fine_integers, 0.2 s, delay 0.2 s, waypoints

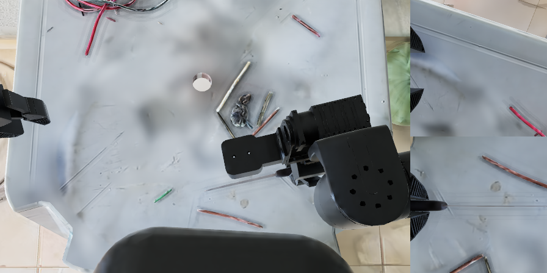R 247 -160 63, -10 -6 -99, 97 21 -11, 14. L 315 265 108, 10 -29 -95, 29 -91 31, 41. Camera 138 10 851, 20 -2 -98, -1 -100 2
24664,-16038,6292,-19444,-24103,1737,1386,31548,26530,10850,27960,4320,748,4141

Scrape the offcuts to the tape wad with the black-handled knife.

22064,-15767,5669,-19745,-22956,1794,0,31564,26508,10843,27922,4397,707,4260
